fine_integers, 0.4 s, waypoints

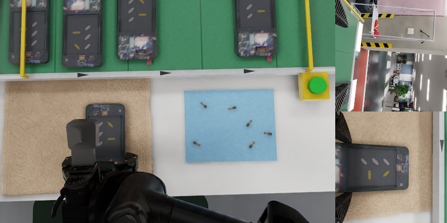R 347 -45 10, 34 1 -94, 0 -100 -1, 86. L 497 362 165, 100 9 -4, 9 -99 8, 95. Camera 341 -201 840, 12 2 -99, -2 -100 -3
34652,-4494,1022,-30847,-35,-5490,8604,49666,36154,16476,-22483,-1849,-21736,9455

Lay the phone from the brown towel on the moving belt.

34927,-4857,4525,-30866,-24,-5488,7012,49666,36155,16477,-22483,-1849,-21736,9460
